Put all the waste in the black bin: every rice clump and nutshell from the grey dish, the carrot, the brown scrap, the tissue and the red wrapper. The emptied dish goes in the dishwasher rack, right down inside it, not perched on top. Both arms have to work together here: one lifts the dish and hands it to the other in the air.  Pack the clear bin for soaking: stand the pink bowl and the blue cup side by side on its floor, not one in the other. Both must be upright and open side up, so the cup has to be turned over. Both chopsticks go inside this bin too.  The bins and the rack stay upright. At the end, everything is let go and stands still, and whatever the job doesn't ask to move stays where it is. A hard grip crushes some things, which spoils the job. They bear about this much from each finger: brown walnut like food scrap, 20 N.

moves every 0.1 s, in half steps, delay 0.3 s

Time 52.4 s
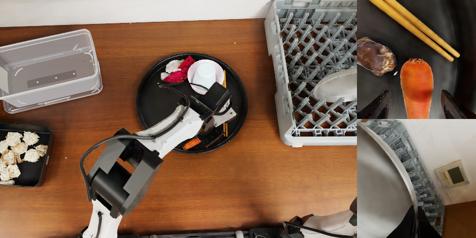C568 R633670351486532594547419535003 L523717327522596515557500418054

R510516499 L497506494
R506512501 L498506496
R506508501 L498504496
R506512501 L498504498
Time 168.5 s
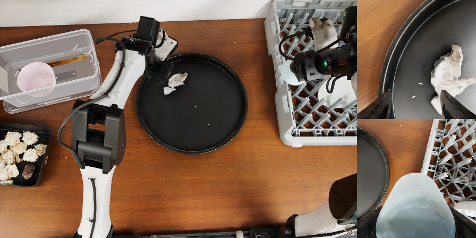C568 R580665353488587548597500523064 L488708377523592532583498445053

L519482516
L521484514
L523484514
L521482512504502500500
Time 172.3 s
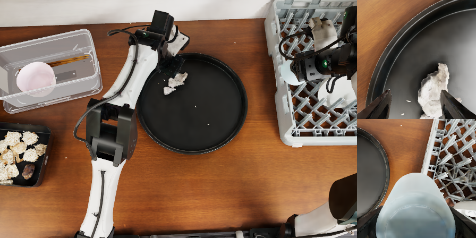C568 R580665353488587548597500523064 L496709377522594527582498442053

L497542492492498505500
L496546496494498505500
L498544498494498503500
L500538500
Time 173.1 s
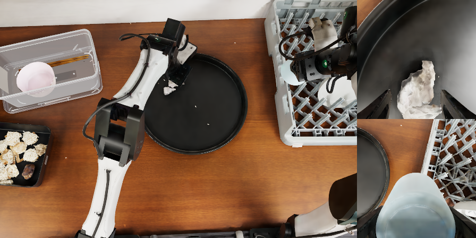C568 R580665353488587548597500523064 L499716374519596522582497442053

L502520504
L502516504
L502510504
L502508502
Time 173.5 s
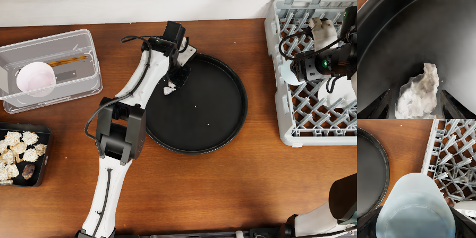C568 R580665353488587548597500523064 L500718374519596522582497442053

L502508502
L502508502
L502508502
L502508502
L502508502
L502508502
L502508504
L502508502
L502508504
L502508504
L502508504
L502506504
L502504504
L502504504
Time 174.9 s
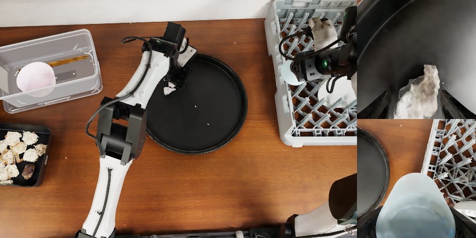C568 R580665353488587548597500523064 L500719375519596522582497442053

L502506504
L502504504
L502506504
L502504504
L502506504
L502506504
L502506504
L502506504
L502504504
L502506504502500502495
L502506504502500502495
L502506504502500500494
L502506504502500500494
L500506502502500500494
L500506500500500500494
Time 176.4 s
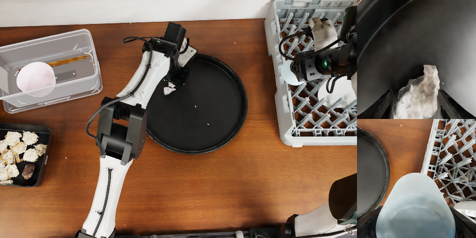C568 R580665353488587548597500523064 L500719375519596522582498442047

L498508498500500500494
L498508496498500500494
L498508496498500502494
L498508496498500502494
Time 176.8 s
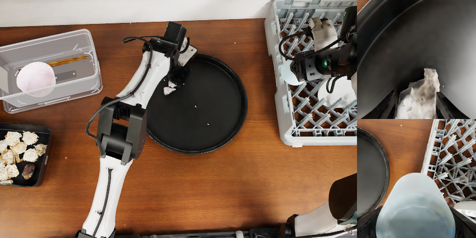C568 R580665353488587548597500523064 L500719375519595523582498442038

L498508496498500500494
L498508496498500500494
L498508496498500500494
L498508496498500500495
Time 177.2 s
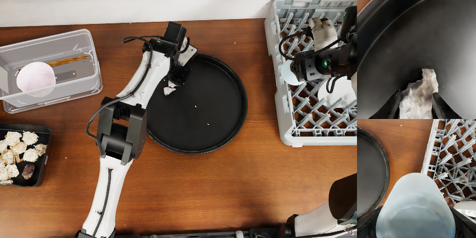C568 R580665353488587548597500523064 L500719375519595524582498442030

L498508496498500500495
L500508496498500500507
L498508496
L498508496
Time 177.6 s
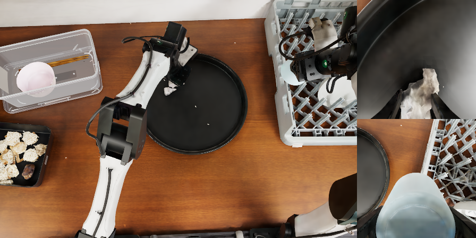C568 R580665353488587548597500523064 L500719375519595524582498442029

L498508496
L498508496
L498508496
L498506496
L498506496
L498506496
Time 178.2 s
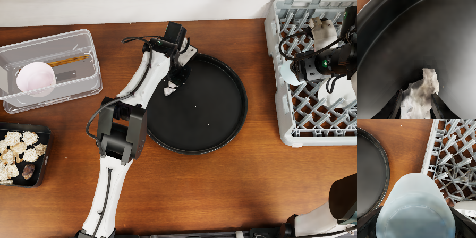C568 R580665353488587548597500523064 L500719375519595524582498442029

L500494496
L500484496502500500500
L498458498506500499500
L498432498508500497500
L487416493510500497500
L477398492514500495500
L459398486516500497500
L438406483518500496500
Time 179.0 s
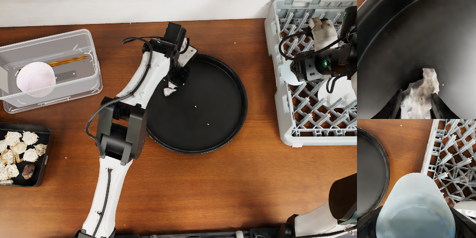C568 R580665353488587548597500523064 L500718374519596522582498442029

L418424481516500499500
L412438476514502499500
L415444473512504501500
L421444471512506499500
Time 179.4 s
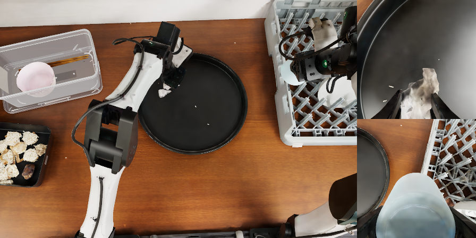C568 R580665353488587548597500523064 L492710369519595526583499444029

L425440474514508499500
L425442472514508499500
L425442472514508499500
L425446472514508499500
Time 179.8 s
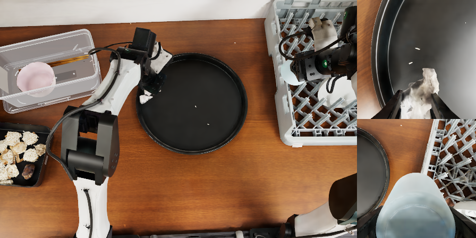C568 R580665353488587548597500523064 L478709363516595526583501445029

L425448472514508499500
L425450472514508499500
L427452470514508499500
L429454472514508499500
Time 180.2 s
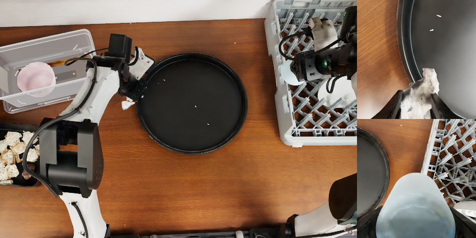C568 R580665353488587548597500523064 L464706356515595528584503445029

L427456470514508499500
L427458472514510499500
L427458470512510501500
L427460470512510501500
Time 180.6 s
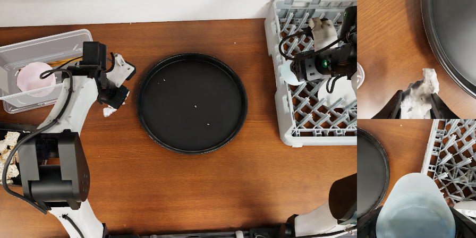C568 R580665353488587548597500523064 L451704350514595529584503446029

L429462466512510501500
L429464464510510501500
L430466462510510501500
L431468464510512501500
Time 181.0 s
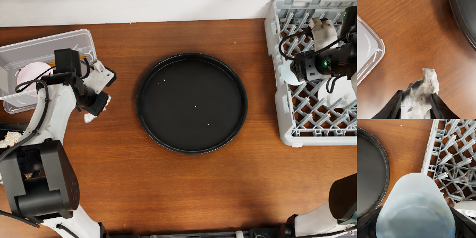C568 R580665353488587548597500523064 L438703345513594530584505447029

L430470462510512501500
L431470464510512503500
L430472462510510503500
L431472464510510503500
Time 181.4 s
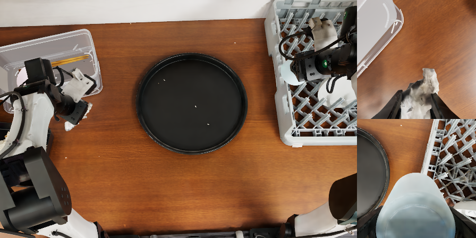C568 R580665353488587548597500523064 L424702338512594531584506447029

L431474464510510503500
L431476464510512503500
L431476466510512503500
L431480468510512501500
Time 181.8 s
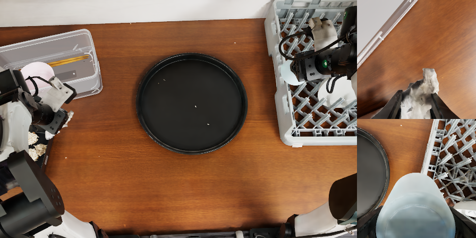C568 R580665353488587548597500523064 L411703332511594531585507447029

L427482472510512501500
L424484477510512501500
L434500484508512499500
L447510489506510497500
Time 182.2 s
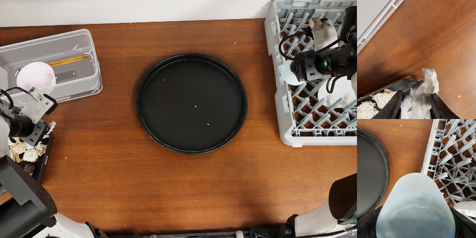C568 R580665353488587548597500523064 L399703324511594531584508447029

L470506499506510497500
L482508506504508498500
L489510511504508498500
L491514511502506496500
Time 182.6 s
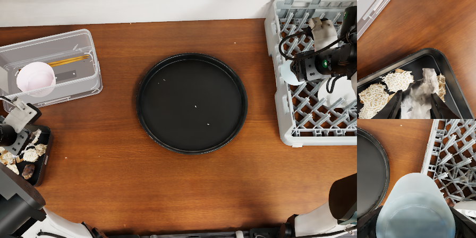C568 R580665353488587548597500523064 L390707319513595530584506446029

L491512511502504496500
L489504513504504498500
L487500515506504499500
L487498515506504499500
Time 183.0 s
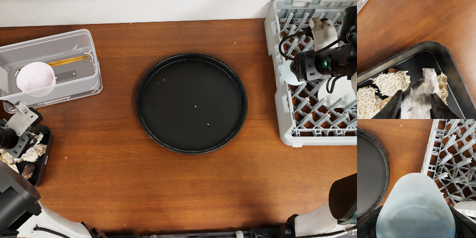C568 R580665353488587548597500523064 L391712319516595526583501444029

L487500515506504499500
L485496517508504501500
L485494517508504501500
L485492515508504501500
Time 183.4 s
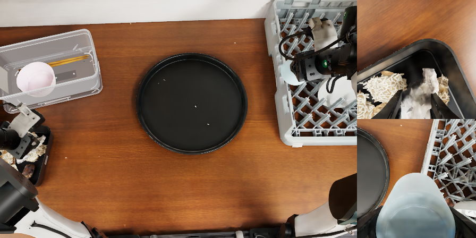C568 R580665353488587548597500523064 L391715318518595524583498444029

L487490515508504501500
L487490515508502501500
L487490515508502501500
L487490515508502501500
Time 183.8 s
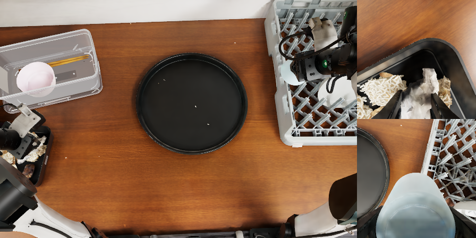C568 R580665353488587548597500523064 L391716319519595523583498444029

L487490515508502501500
L487488515508504501500
L489490513508502501500
L495492508506502501500
L496492504
L498492502
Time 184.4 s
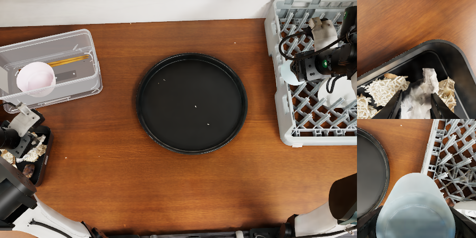C568 R580665353488587548597500523064 L390716320518595525582499443029

L498492502
L498492502
L498492502
L498492502
L498492502
L498494502
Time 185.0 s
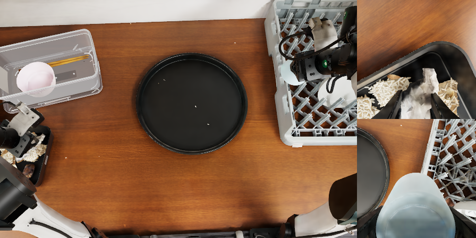C568 R580665353488587548597500523064 L389716320518595526582500443029

L498494502
L498494502
L498494502
L498494502
